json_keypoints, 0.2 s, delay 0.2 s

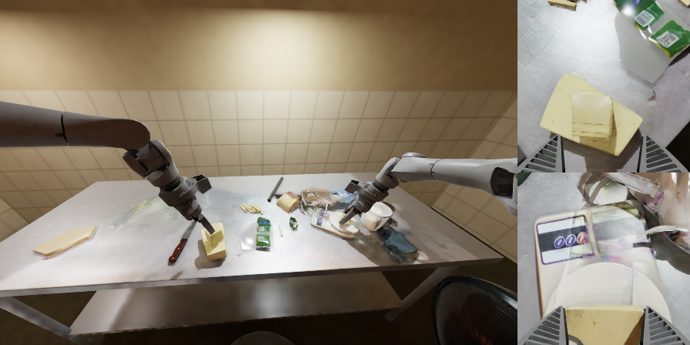R 588 -439 69, 20 24 -95, 77 -64 0, 73. L 460 220 181, 19 -18 -96, -68 -73 0, 74. Base. Camera 48 24 658, 86 -3 -50, -3 -100 0
{"right": {"points": [564.6, -467.1, 182.9, 552.4, -408.8, 68.8, 623.7, -468.4, 68.6]}, "left": {"points": [436.7, 242.1, 296.7, 428.0, 186.1, 181.0, 492.1, 254.9, 181.0]}, "base": [0.0, 0.0, 0.000]}

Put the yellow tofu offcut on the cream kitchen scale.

{"right": {"points": [564.5, -467.4, 174.7, 553.1, -409.7, 60.7, 622.8, -468.0, 60.5]}, "left": {"points": [436.6, 241.9, 296.7, 427.6, 185.8, 180.9, 492.1, 255.0, 181.0]}}
